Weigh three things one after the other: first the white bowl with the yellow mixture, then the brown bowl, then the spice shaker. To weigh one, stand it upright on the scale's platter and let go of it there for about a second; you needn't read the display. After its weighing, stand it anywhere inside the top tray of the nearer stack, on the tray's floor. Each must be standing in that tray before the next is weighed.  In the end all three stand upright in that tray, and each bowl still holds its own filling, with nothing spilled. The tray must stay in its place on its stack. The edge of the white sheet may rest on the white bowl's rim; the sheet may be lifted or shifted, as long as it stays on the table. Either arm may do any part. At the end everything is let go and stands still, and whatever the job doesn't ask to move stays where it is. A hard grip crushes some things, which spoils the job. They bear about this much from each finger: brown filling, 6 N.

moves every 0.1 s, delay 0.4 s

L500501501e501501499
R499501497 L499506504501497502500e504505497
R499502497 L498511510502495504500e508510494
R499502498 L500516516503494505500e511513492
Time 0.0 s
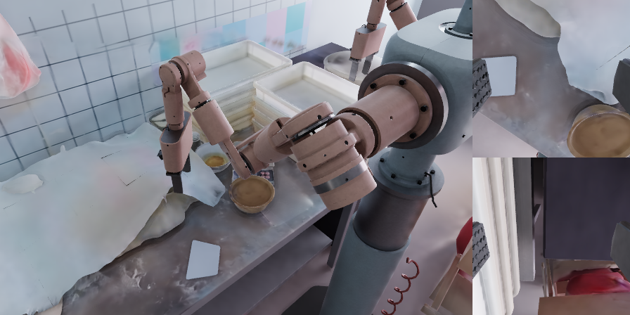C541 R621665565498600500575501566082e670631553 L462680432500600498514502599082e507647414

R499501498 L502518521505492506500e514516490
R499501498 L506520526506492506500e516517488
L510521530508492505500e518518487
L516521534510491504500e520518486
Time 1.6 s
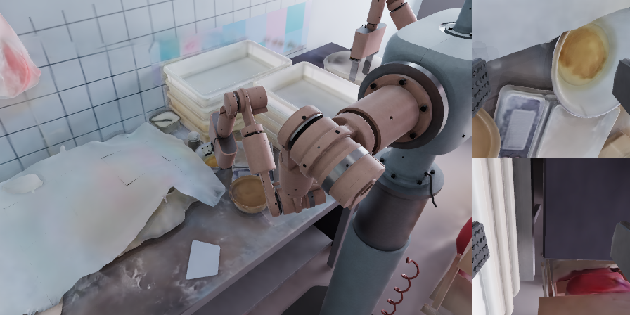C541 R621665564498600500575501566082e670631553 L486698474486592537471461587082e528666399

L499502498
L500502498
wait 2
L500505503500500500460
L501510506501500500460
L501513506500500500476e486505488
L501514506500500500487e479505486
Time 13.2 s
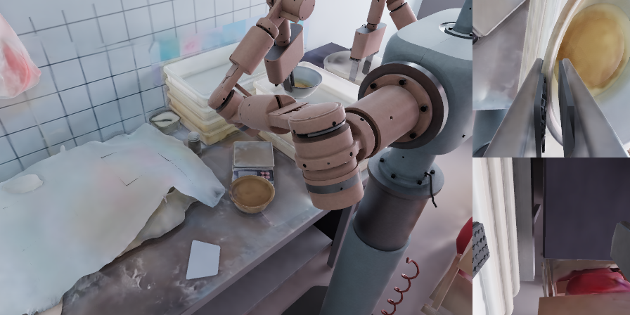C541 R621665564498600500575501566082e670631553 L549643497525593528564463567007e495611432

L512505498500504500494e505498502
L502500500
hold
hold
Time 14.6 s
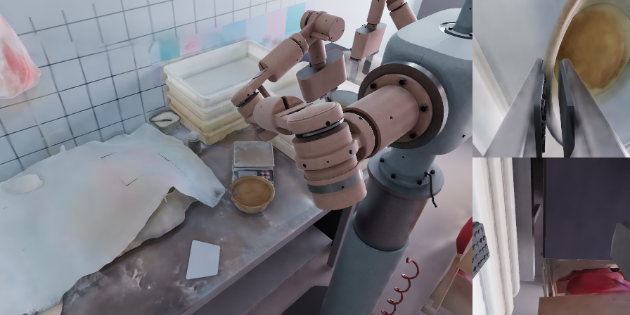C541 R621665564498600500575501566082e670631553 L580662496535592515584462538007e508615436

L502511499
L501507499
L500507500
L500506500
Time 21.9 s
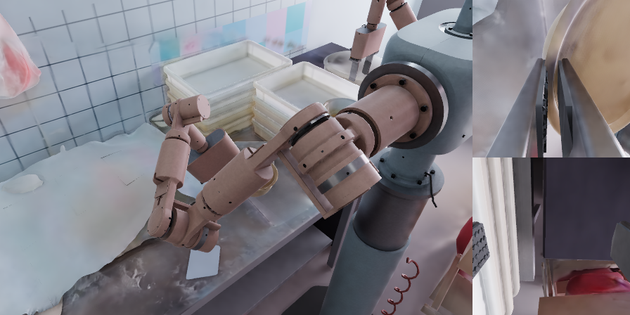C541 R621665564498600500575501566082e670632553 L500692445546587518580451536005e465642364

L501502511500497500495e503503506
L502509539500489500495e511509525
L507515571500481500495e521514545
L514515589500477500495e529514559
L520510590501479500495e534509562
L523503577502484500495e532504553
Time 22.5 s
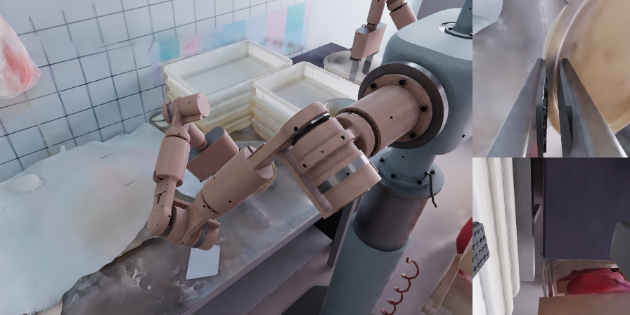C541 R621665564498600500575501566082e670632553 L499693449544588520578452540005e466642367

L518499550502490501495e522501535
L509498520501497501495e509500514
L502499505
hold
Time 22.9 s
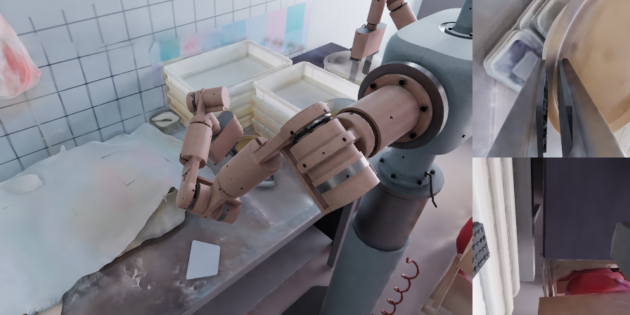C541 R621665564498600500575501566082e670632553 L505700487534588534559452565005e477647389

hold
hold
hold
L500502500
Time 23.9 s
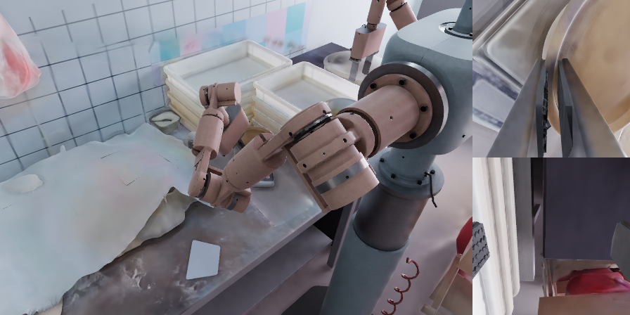C541 R621665564498600500575501566082e670632553 L507700493532587537558451566005e482647395

L500503500
L500502500
L500503499
L500503500
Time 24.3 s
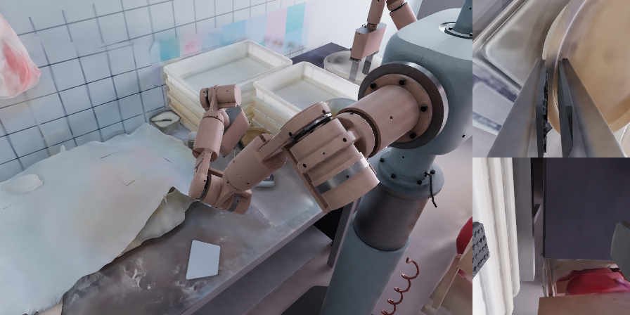C541 R621665564498600500575501566082e670632553 L507701493532587537558451566005e482648395

hold
L500501500
L500502500
L500503499
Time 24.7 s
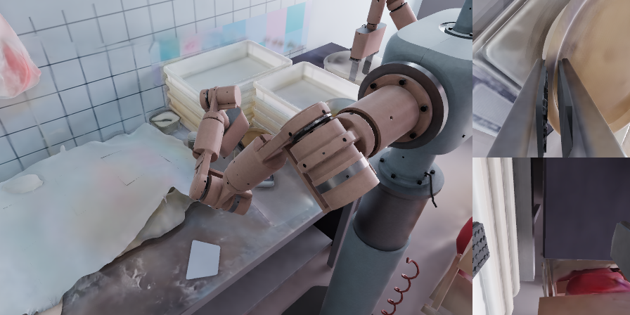C541 R621665564498600500575501566082e670632553 L507702492532587537557451566005e482648394

L500502499
L501501500
L501501500
L500501500500500499523
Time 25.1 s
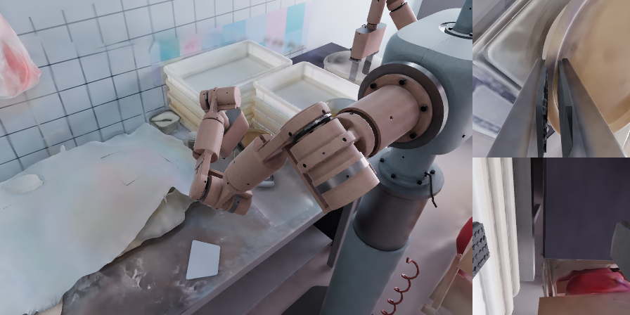C541 R621665564498600500575501566082e670632553 L507703492532587537557451566005e482649394

L500501500500500499523
L500501500500500500509
hold
hold
hold
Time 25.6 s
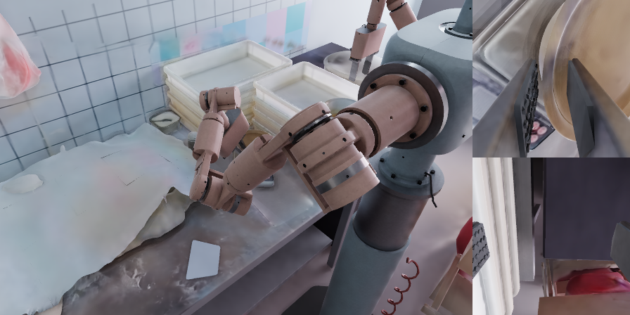C541 R621665564498600500575501566082e670632553 L507703493533587537557450565027e482649394

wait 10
L500501500499500500492
L500502499499500500492
L500502499500500500477
L500501500500500500479
L500500500499500500495
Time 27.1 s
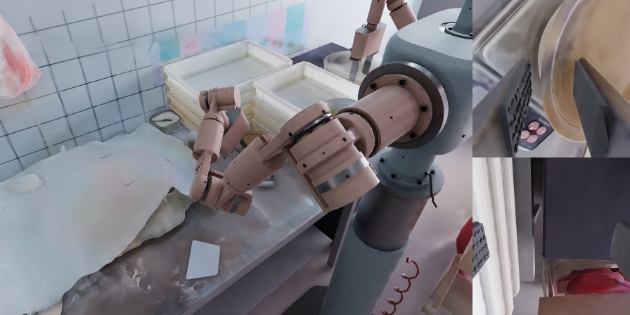C541 R621665564498600500575501566082e670632553 L507703493533587537557451565023e482649394

L500500500499500500495
L500500501500500500495
L500487500
L500474500
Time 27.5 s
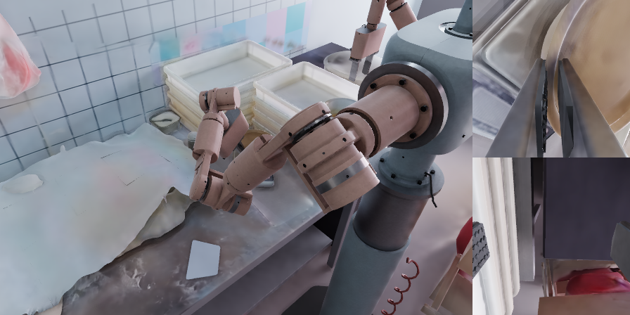C541 R621665564498600500575501566082e670632553 L507703493533587537557451565006e482648394

L500461501
L499451502
L499446502
L499445502
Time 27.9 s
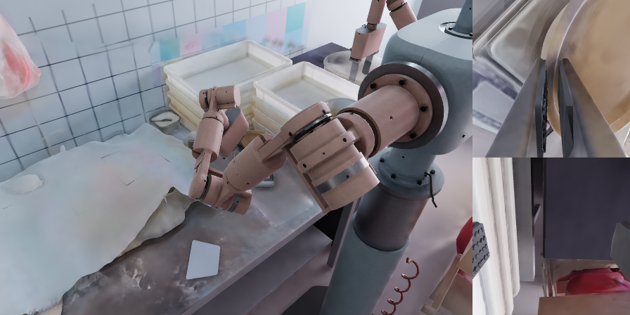C541 R621665564498600500575501566082e670632553 L507699492532588535557452566006e481646396

L499444502
L499444502
L502445504
L505446506
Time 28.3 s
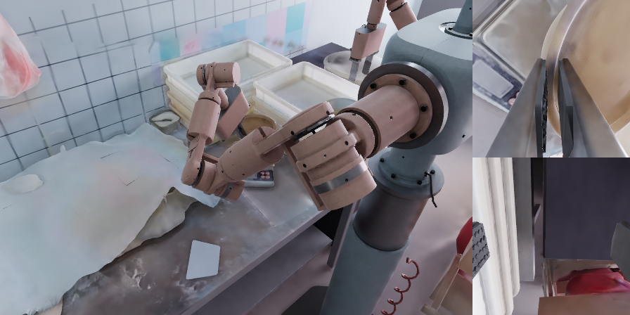C541 R621665564498600500575501566082e670632553 L507681492532588535557452567006e477639400

L512450510
L519453514
L527458517
L531462520
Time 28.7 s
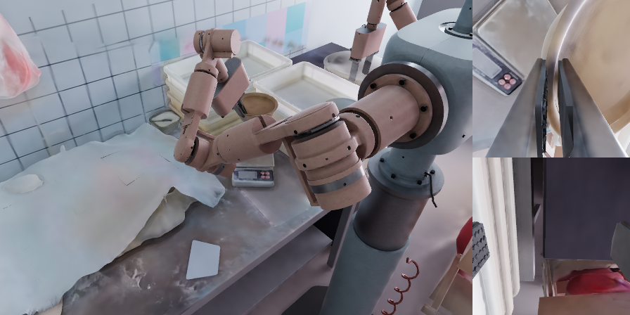C541 R621665564498600500575501566082e670632553 L508656493532588535557452567006e475626408

L527469517
L522475514
L512486508
L504495503
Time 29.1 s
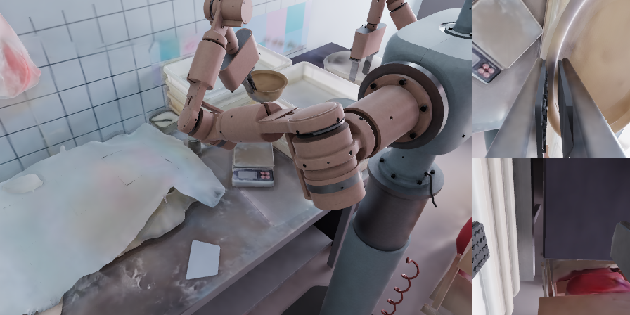C541 R621665564498600500575501566082e670632553 L517639499532588536557452567006e478614418

hold
hold
hold
L509505506e504500503
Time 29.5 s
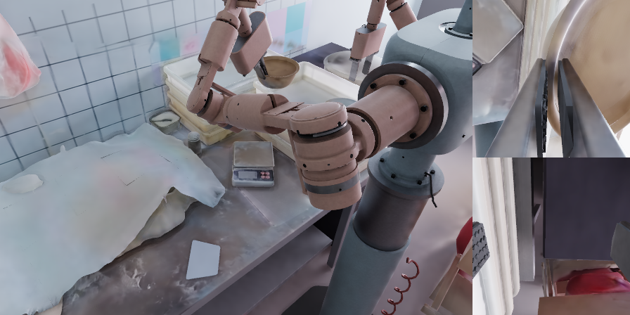C541 R621665564498600500575501566082e670632553 L523633503532587536557451566006e482608424

L533521522499500499495e515500512
L559539538498501498495e528500520
L573552544e538500525
L572554541500500501495e541500524
L560547532502500502495e536499519
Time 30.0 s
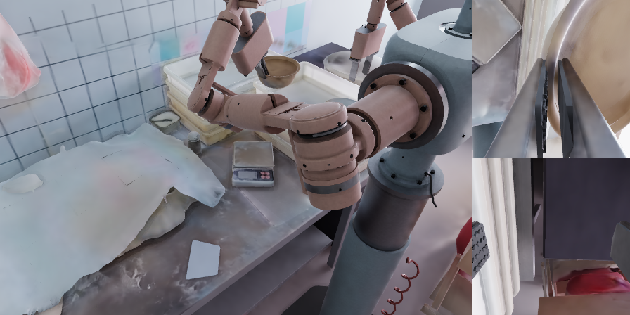C541 R621665564498600500575501566082e670632553 L526634506532587537557451566006e484608425

L538528520502501502495e524499512
L515511507e511499505
L504502501
hold
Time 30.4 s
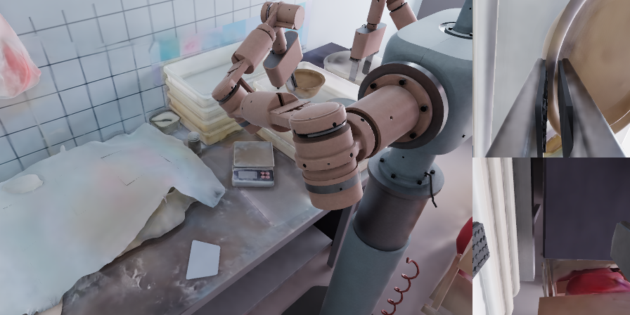C541 R621665564498600500575501566082e670632553 L554656523533587536556451567006e497608434

hold
hold
L500506500
L500512501
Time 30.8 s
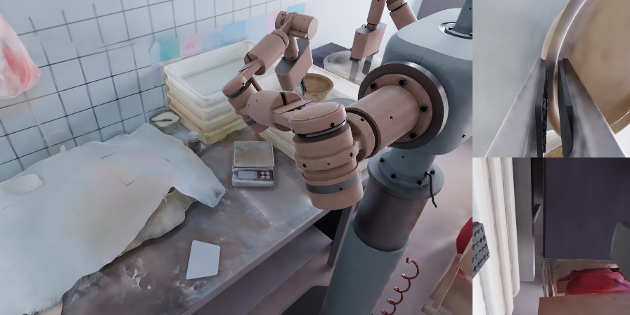C541 R621665564498600500575501566082e670632553 L560661526532588536557452566006e502608436

L500514500e509522497
L500514500e511525497
L503514499
L501511500
L500508500
L500506500e505511498
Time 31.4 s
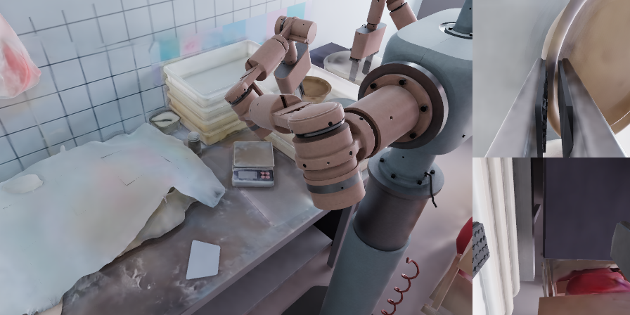C541 R621665564498600500575501566082e670632553 L560666527531588537557452566006e504613436

L500505500e506511498
L502503500
L500501499
L500501499500500500520
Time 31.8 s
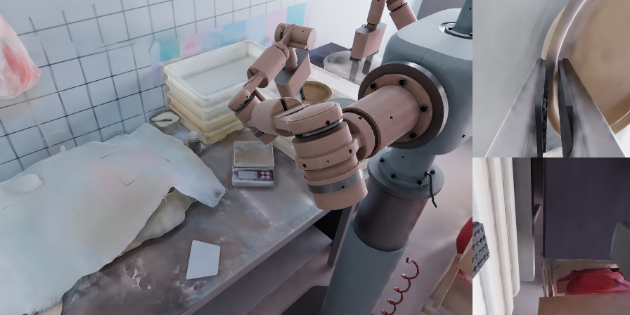C541 R621665564498600500575501566082e670632553 L560669526532588536557452566006e506617435

L500501500500500500520
L500501499500500500508
hold
hold
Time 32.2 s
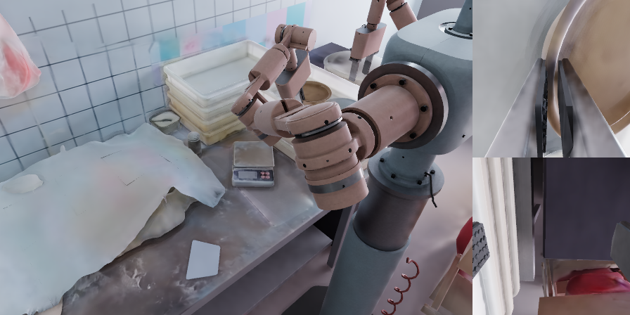C541 R621665564498600500575501566082e670632553 L561670527532587537557451566011e507619435

hold
L495489495
L491477490500501501500
L485467483501503504506
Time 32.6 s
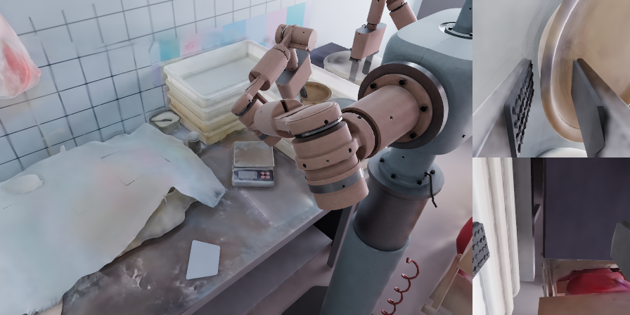C541 R621665564498600500575501566082e670632553 L561669527533587537557451565025e507618435

L481461478502505506506
L478462474503507509517
L476465471504508511515e483490495
L479473474503507510517e488496495
L484479478503506507513
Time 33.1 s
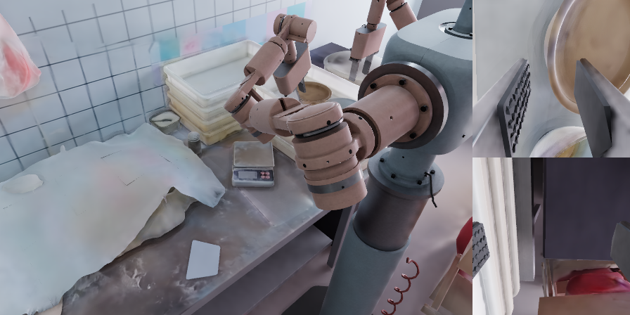C541 R621665564498600500575501566082e670632553 L556657520530588537563453562030e501615434

L491489488502503504500
L496498497
hold
hold
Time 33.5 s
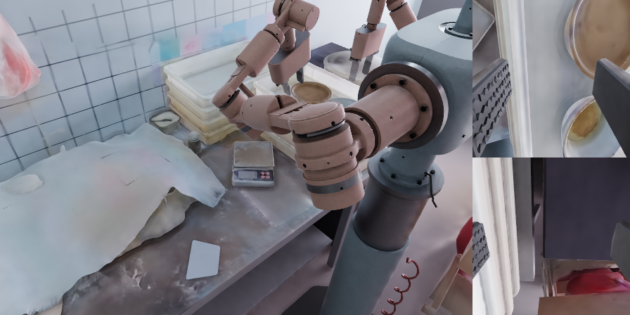C541 R621665564498600500575501566082e670632553 L549646510523590537574459554056e496611432

hold
Le499501499
L498503501500502500500e498502498
L496506502501504500500e495503496
L493509502501504499500e492505494
L490512503501506499500e491506492
L488514503501507500500e489507491
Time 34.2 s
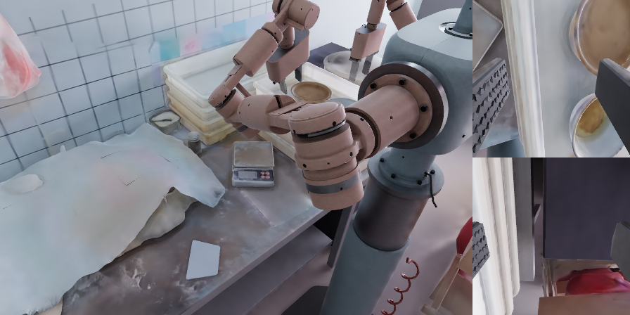C541 R621665564498600500575501566082e670632553 L547644508521590539576460551058e493611431

L486516504502508500500e488507490
L483518504503509499500e486509487
L480520504503509499500e485510485
L477521505504509500500e484509484
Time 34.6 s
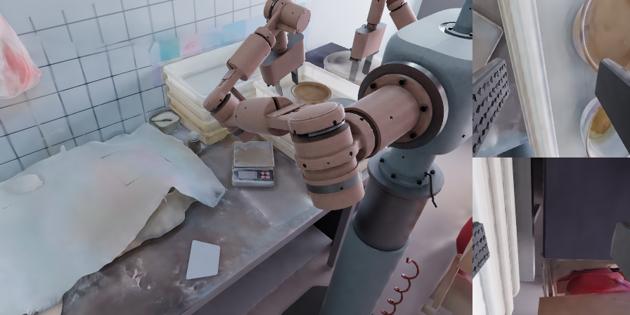C541 R621665564498600500575501566082e670632553 L543649509525589538581459542058e489613428

L475522505505509500500e483510483
L472523504506509500500e483511481
L469523503506509500500e483510479
L465524503507508501500e483509478
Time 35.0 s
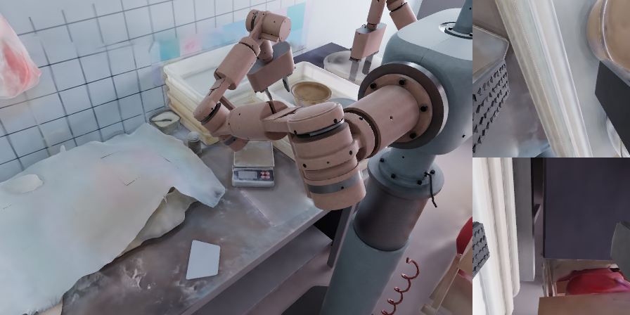C541 R621665564498600500575501566082e670632553 L535657512531587539587457526058e483616422

L463524503508508502500e483510477
L460524501509507503500e483509476
L458523500509506504500e484508475
L455524499509506505500e485507476
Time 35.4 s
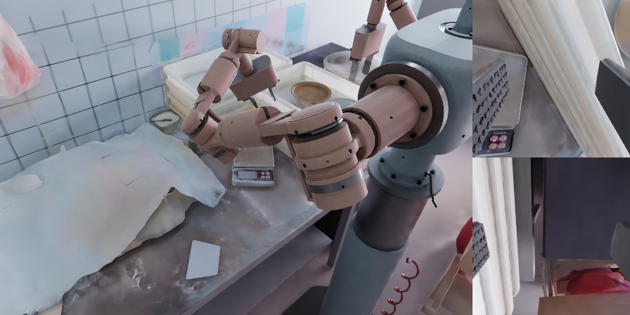C541 R621665564498600500575501566082e670632553 L523666514536583542590457508058e477620414

L454523498509505505500e486507475
L453522495509504506500e486506475
L452521494509503507500e487505475
L452520492508503508500e488504476
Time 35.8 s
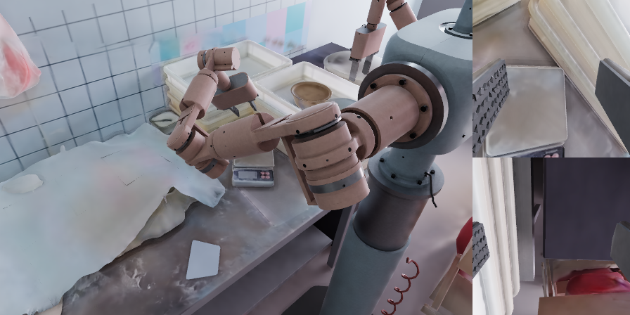C541 R621665564498600500575501566082e670632553 L508674514537579549592462492058e471623406

L453518491507502509500e490503478
L455516490507501508500e491502479
L457515489506502508500e492502480
L460513489505501508500e493501483
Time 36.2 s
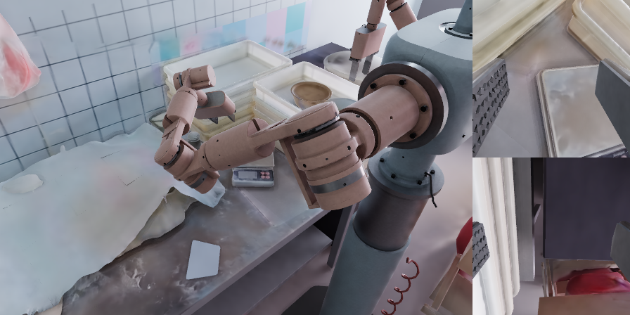C541 R621665564498600500575501566082e670632553 L489683513533575557594474479058e465626396

L465510490504501507500e494500485
L470509490504501507500e495500487
L476507492503500505500e496500489
L483506494501500504500e498500493
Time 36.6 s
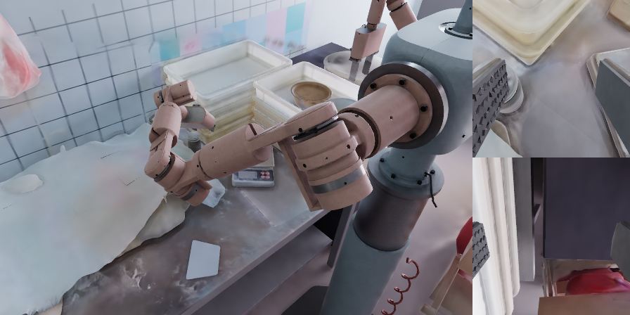C541 R621665564498600500575501566082e670632553 L468690509525573564596491473058e461626387

L490502497e499500496
L497501499e499500498
hold
hold
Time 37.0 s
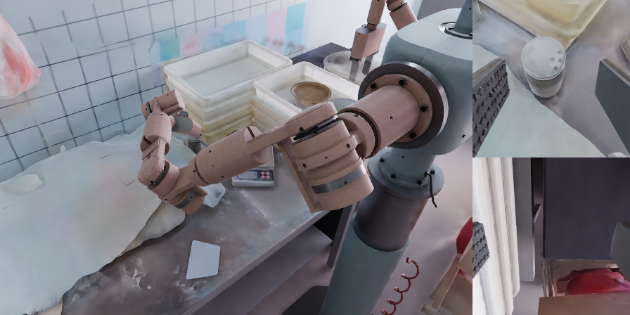C541 R621665564498600500575501566082e670632553 L459692506520572567596499472058e460626383

hold
hold
L501504503
L502509507
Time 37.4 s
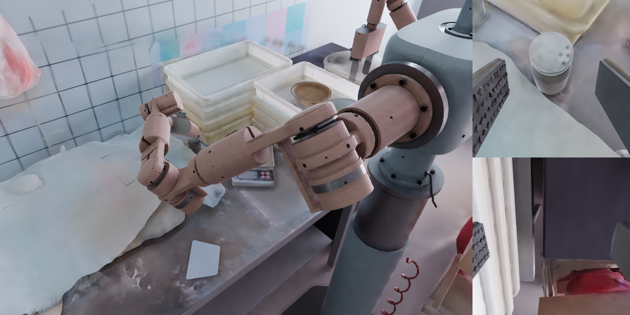C541 R621665564498600500575501566082e670632553 L457693506519572567596500472058e460627383

L503510509501500500500
L503511510
L503511509
L504510510
L503507508
L503507508e508507508
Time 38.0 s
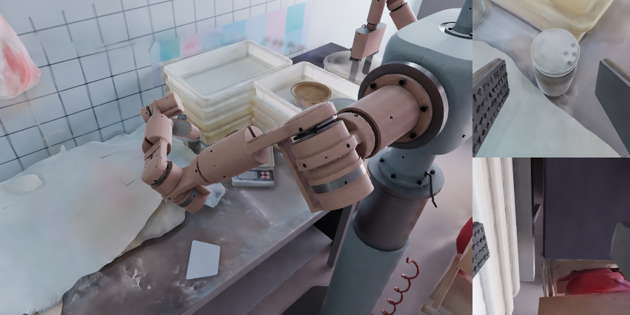C541 R621665564498600500575501566082e670632553 L457697508518572567596502472058e461628385

L503509509e509507510
L505509511
L505510510
L504509510
